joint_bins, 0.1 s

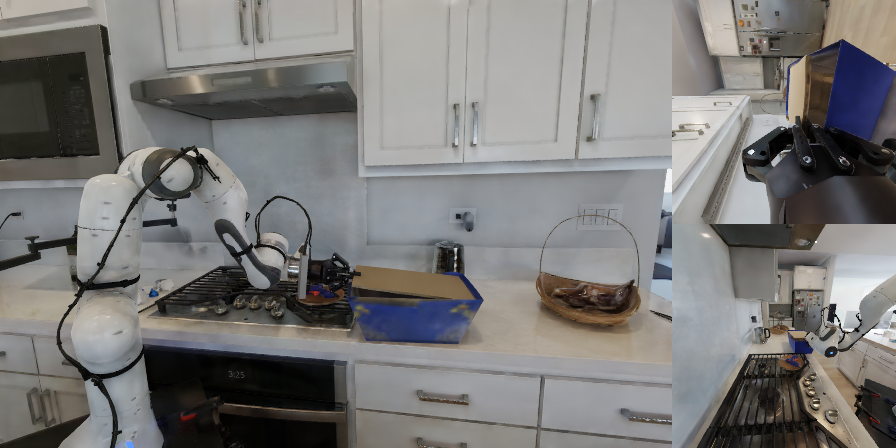R joints -1 9 16 -132 -116 115 52, 654 -12 182, 76 -64 -11, -8 7 -99, 6. Camera 51 -812 519, 54 82 -17, 83 -55 -3

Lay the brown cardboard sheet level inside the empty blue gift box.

128 126 127 127 129 132 127 6
